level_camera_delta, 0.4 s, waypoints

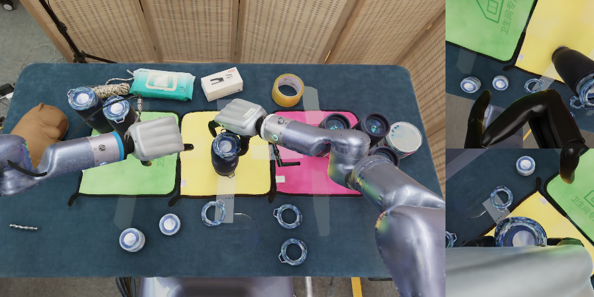R 13 666 264, -26 89 -36, -77 3 64, 68, tips -10 88 128, -20 143 143, -27 81 91, -40 84 74, -56 80 64. L -130 644 228, 8 98 -19, 93 0 37, 86, tips 21 76 136, 32 148 144, 34 79 85, 49 83 74, 61 81 59. Camera 865, 0 94 35, 100 0 0

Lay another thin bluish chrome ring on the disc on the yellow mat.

R496513501500500500489t500499501 L500500500500500500507t500500500i500500500
